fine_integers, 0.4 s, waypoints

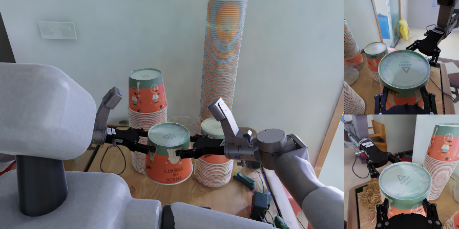R 334 -231 346, 42 84 -33, 89 -45 0, 70. L 342 -127 350, 30 -89 -34, -95 -32 0, 70. Camera -281 -222 810, 86 4 -50, 5 -100 1
33425,-23114,34581,-18433,-11385,-13040,7020,34220,-12748,35019,17309,-12458,12126,7020

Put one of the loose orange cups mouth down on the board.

30429,-23274,29581,-18441,-11393,-12878,7020,31224,-12908,30019,17265,-12365,12037,7020
